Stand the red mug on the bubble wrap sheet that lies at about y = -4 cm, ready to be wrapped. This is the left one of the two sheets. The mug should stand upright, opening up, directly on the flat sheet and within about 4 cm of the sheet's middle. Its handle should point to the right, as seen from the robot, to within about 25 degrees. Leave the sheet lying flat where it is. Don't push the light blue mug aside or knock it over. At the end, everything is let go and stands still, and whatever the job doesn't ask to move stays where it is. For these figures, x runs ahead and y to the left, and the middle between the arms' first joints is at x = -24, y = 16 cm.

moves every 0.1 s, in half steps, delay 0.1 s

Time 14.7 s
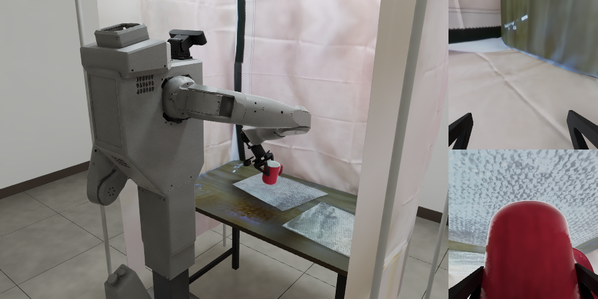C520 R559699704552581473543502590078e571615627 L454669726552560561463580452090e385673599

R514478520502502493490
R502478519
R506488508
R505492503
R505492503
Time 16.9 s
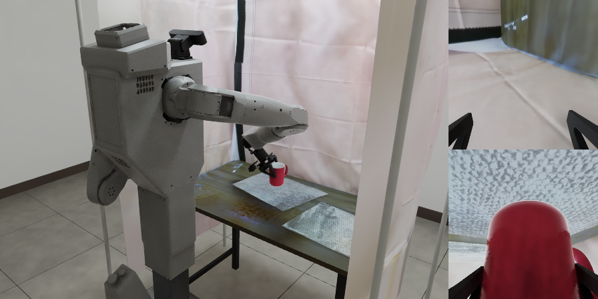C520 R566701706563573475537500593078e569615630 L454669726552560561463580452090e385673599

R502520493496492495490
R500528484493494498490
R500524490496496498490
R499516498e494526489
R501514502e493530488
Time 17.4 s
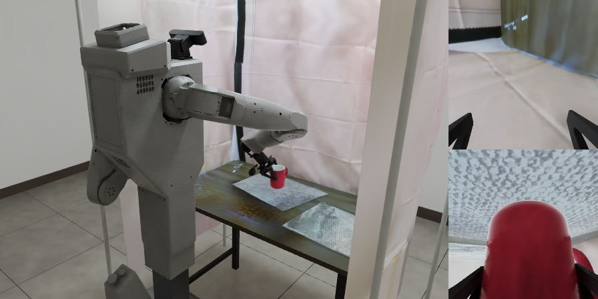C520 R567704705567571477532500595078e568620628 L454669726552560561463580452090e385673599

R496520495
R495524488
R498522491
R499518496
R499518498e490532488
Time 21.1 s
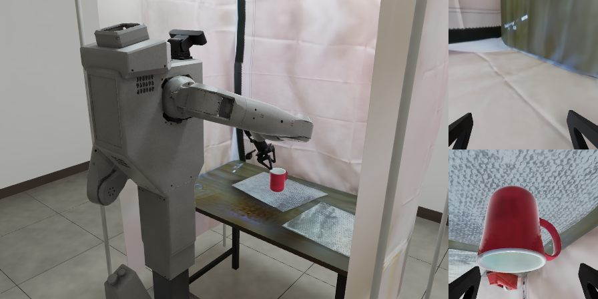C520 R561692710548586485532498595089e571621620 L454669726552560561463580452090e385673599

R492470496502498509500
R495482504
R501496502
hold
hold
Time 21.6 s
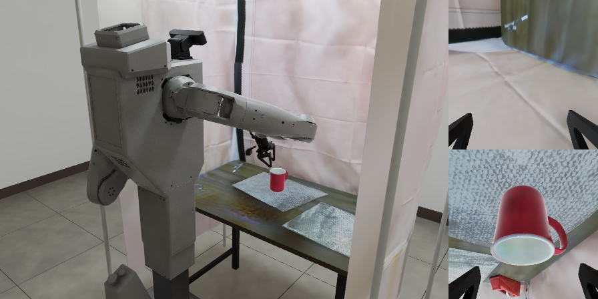C520 R560688708543589486532499595089e574620616 L454669726552560561463580452090e385673599

hold
R506500501502496506500
R508498501504492515500
R520498502509488526500
R529504491510486534500e521494444
R535510486509482542500e522492435
R543504486507480546500
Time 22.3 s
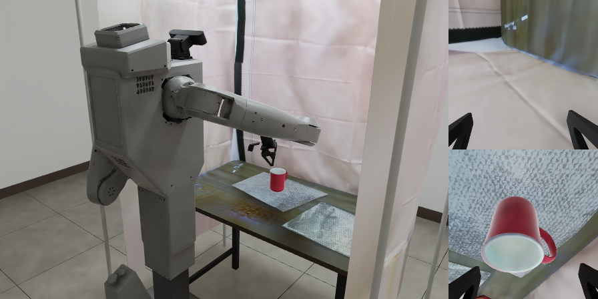C520 R561688710523597496520500598089e575621609 L454669726552560561463580452090e385673599

R549494496510480549500
R542502491505478550500
R537512488501478551500
R532514489498478551500
R530510493496478552500
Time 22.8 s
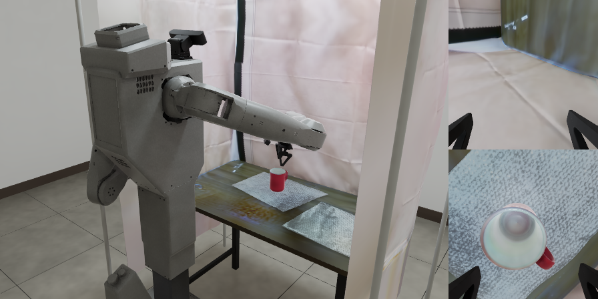C520 R570687708479598501499499600089e577621601 L454669726552560561463580452090e385673599

R527506498496478552500
R523508502496480545500e486496556
R517512502495484538500e486490561
R515508503495488522500
R509500514501494514500
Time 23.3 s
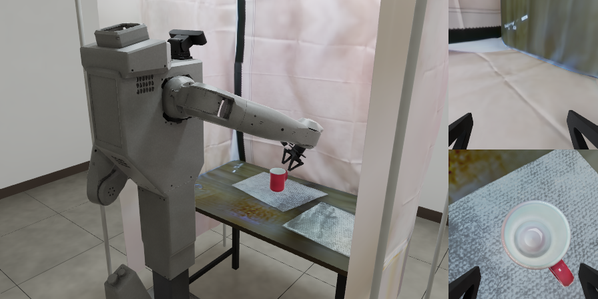C520 R576691705443581488481501598089e575623610 L454669726552560561463580452090e385673599

R500498510501498507500
R498502504e502488509
Re505486503
R503496503
R504490507
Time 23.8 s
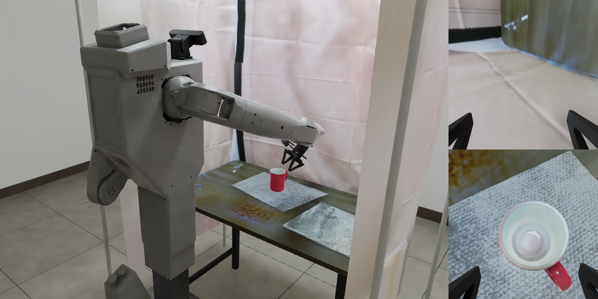C520 R576691706440578486478501598089e573622614 L454669726552560561463580452090e385673599

R502494506
hold
hold
hold
R496512501
R491522502
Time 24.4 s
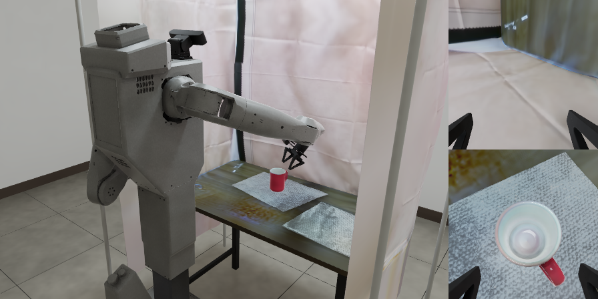C520 R576690707439579488479499598089e573622614 L454669726552560561463580452090e385673599

R484538500
R474548500e498498510
R464554494e499496506
R467542491
R472524500
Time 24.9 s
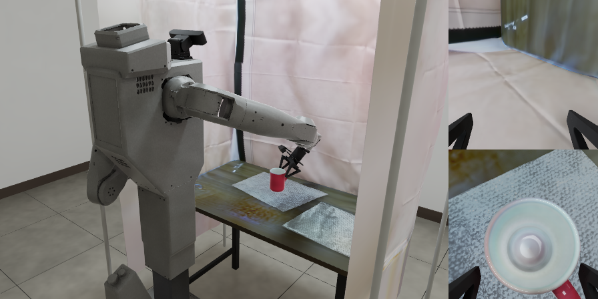C520 R572700706439579487479500598089e573622615 L454669726552560561463580452090e385673599

R472522497
R471522490
R471522487
R479518487
R484514487
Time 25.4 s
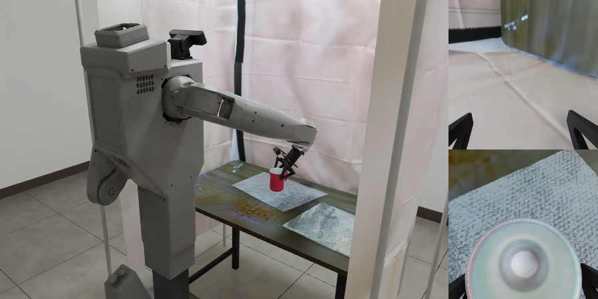C520 R566703706439579488479498598089e573624614 L454669726552560561463580452090e385673599

R491510489
R492508491
R496506493
R496506493
R499506496
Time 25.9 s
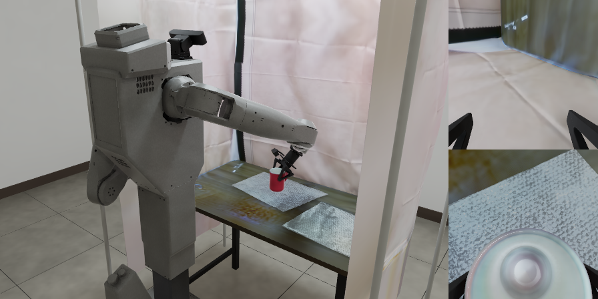C520 R564704705439579488479498598089e573624612 L454669726552560561463580452090e385673599

R499506496
R498506494
R498506494
R499506496
hold
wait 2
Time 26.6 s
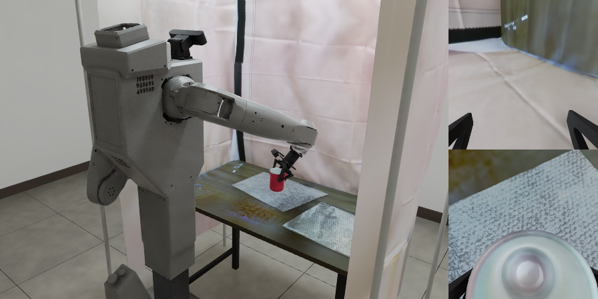C520 R563705704439579488479499598089e573625612 L454669726552560561463580452090e385673599

hold
R500500500500500500465
R500500500500500500465
R502486499500502500475
R502476499500504500475
R503474500500518500475
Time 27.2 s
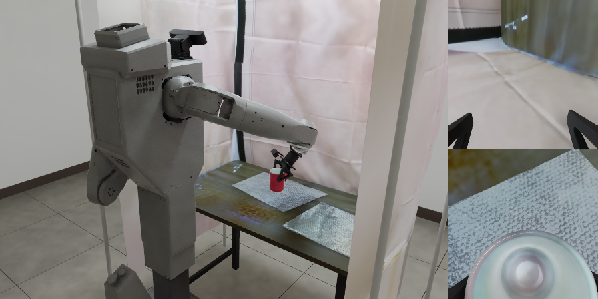C520 R563705704440579488480500598079e573624611 L454669726552560561463580452090e385673599

R505478503500532500490
R505478506503544500490
R507482502503552500490
R504486499503554503490
R505488496503554503490
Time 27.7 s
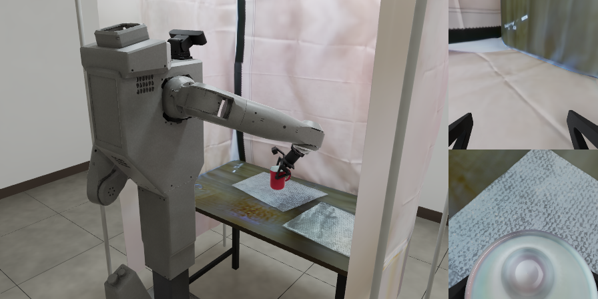C520 R564702705440580509514500599079e577623599 L454669726552560561463580452090e385673599

R502490496501554502490
R499490498501554502490
R500488500501552502490
R501488502503554503490
R500490500503554503490e490520438
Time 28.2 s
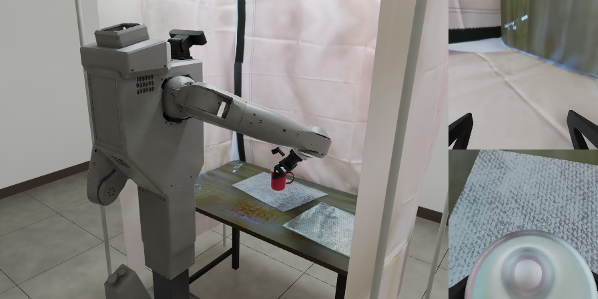C520 R565702704452580536560500580079e578624583 L454669726552560561463580452090e385673599

R497492497501552502490e487524441
R495498497501554504490
R488504492499552506490
R490500498500544503490
R490498498501536502490
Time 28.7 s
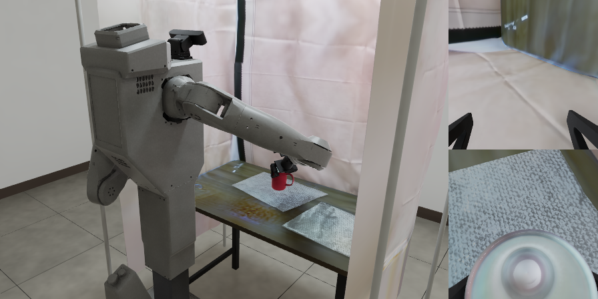C520 R567702704475580555590500543079e576629570 L454669726552560561463580452090e385673599

R494492505504526502490
R494492505503518503490
R495492504501508502490
R498488507
R499484511
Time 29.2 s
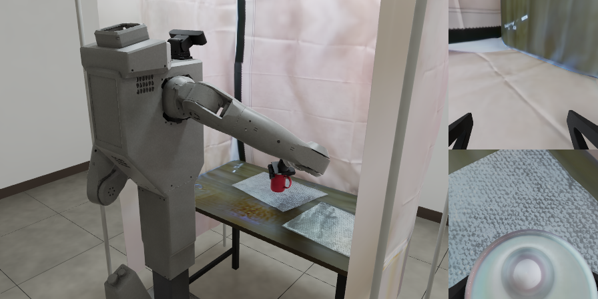C520 R566704703484580558597500526079e573632567 L454669726552560561463580452090e385673599

R500486510
R502484512
R502486509
R499492506
R498494504
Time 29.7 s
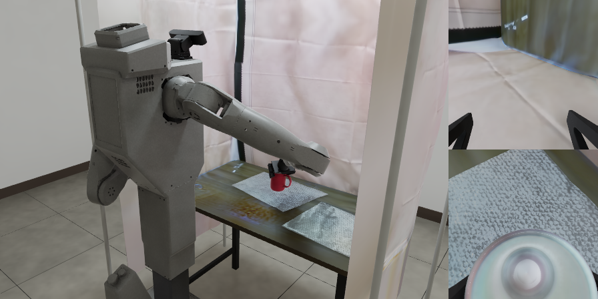C520 R566703704484579559597500526079e573632567 L454669726552560561463580452090e385673599

R500496503
hold
hold
hold
hold
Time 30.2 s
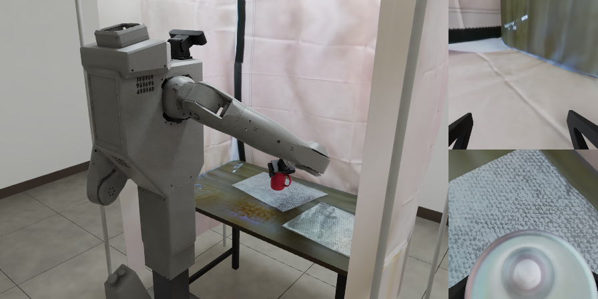C520 R566702704484579559597500526079e573632567 L454669726552560561463580452090e385673599

hold
R500510500
R500518500
R500524497
R495526497
R492524496
R495522497
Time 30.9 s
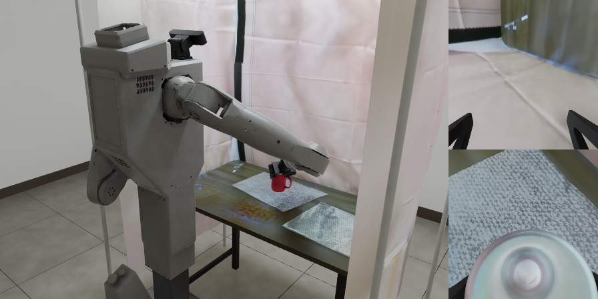C520 R567704704484579560597500525079e573633567 L454669726552560561463580452090e385673599

R497514497
R496512495
R496512495
R496512495
R496512495
R496510495
R496508495
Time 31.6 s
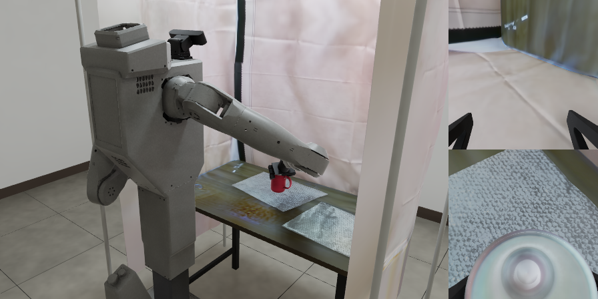C520 R567705705484578560597499526079e573633568 L454669726552560561463580452090e385673599

R497506497
R497504497
R499504498
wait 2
R500500500500500500514
R500500500500500500511
R502486490500500500510
R506472482
R512454467
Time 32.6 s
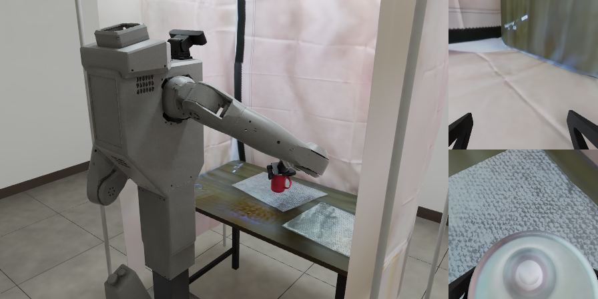C520 R566705705484578560596500526089e573633567 L454669726552560561463580452090e385673599

R521442457
R523434452
R522436451
R521442459
R519448466
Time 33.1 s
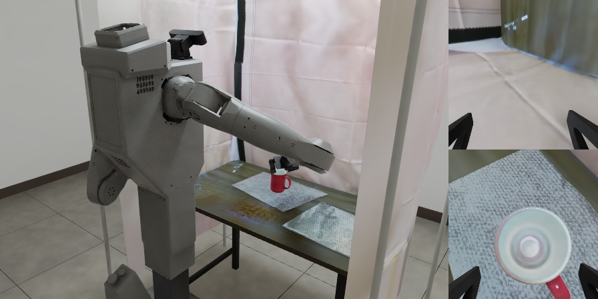C520 R568692695484579560596500526089e575625557 L454669726552560561463580452090e385673599

R513468481
R508486494
R504494499
R501494502
R503494503
